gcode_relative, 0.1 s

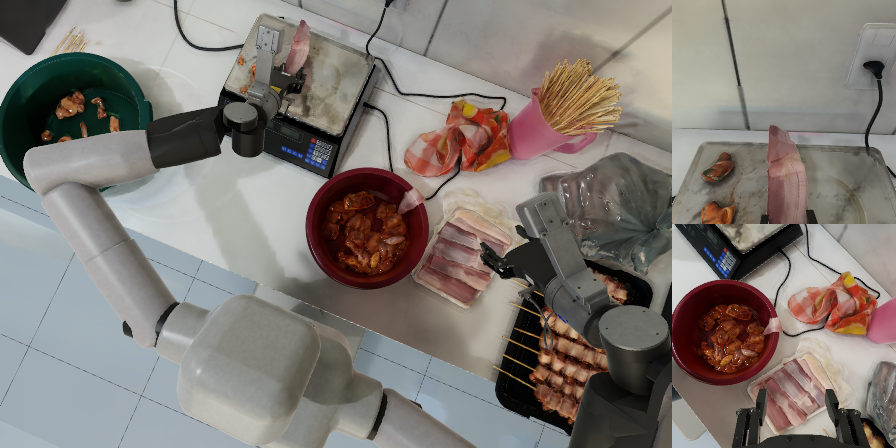R 343 -273 408, 39 35 -85, 73 -68 6, 55. L 579 224 176, 79 4 -61, 6 -100 1, 36. Camera 190 -41 1078, 11 4 -99, 38 -93 0

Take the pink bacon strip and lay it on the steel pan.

T1 G91 G1 X0.0 Y0.0 Z0.0 A0.0 B0.0 C0.0 S55.6
T2 G91 G1 X-2.6 Y6.5 Z-2.2 A0.2 B0.4 C1.2 S32.5
